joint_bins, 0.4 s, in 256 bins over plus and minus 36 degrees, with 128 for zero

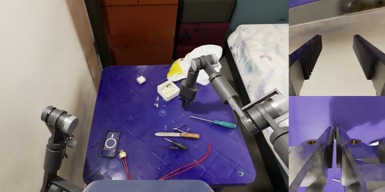R joints -21 90 49 -29 37 89 56, 661 -201 33, 4 1 -100, -61 -79 -4, 3. L joints 51 97 -66 -110 0 150 78, 370 379 98, 4 16 -99, -98 19 0, 46. Camera 12 -4 957, 62 3 -79, 0 -100 -3

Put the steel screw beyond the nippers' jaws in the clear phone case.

132 126 128 122 130 136 130 0 128 128 128 128 128 128 128 165
